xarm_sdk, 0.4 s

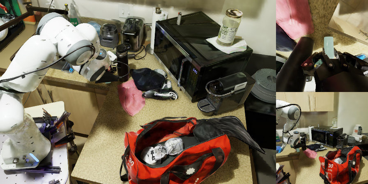R 428 456 56, 11 47 -88, -99 17 -4, 40. Camera 319 -641 1059, 19 65 -73, 96 -28 0
arm.set_servo_cartesian([427.7, 455.9, 55.9, -177.6, 28.6, -98.4])
arm.set_gripper_position(383)

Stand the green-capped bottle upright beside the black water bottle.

arm.set_servo_cartesian([427.6, 450.8, 65.5, -178.0, 37.4, -98.0])
arm.set_gripper_position(0)
